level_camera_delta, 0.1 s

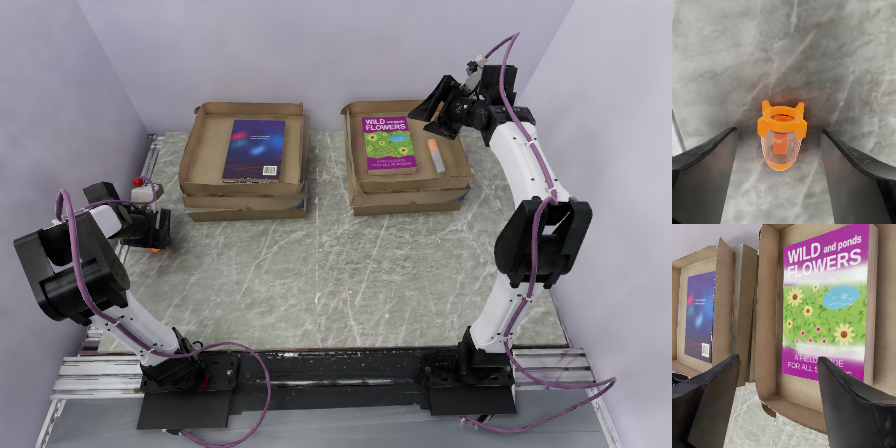R 220 591 652, -48 48 73, 75 65 7, 59. L -459 837 446, 5 87 49, 99 0 -10, 63. Camera 858, 2 86 52, 100 -2 0

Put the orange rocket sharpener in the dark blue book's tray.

R507510476494499497501 L500500500500500500499
